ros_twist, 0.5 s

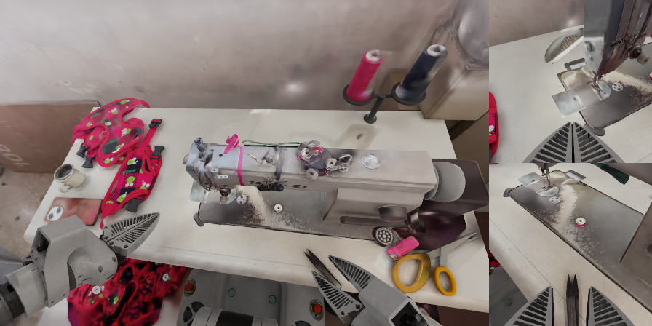R 387 -206 57, 48 47 -74, 70 -71 0, 39. L 443 179 111, 67 -33 -67, -45 -89 0, 0. Camera 355 -113 594, 44 18 -88, 13 -98 -14

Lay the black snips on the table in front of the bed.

right_twist: {linear: {x: -0.008, y: -0.008, z: -0.001}, angular: {x: 0.01, y: 0.00, z: 0.05}}
right_gripper: {position: 0.040}
left_twist: {linear: {x: 0.000, y: 0.000, z: 0.000}, angular: {x: 0.00, y: 0.00, z: 0.00}}
left_gripper: {position: 0.000}
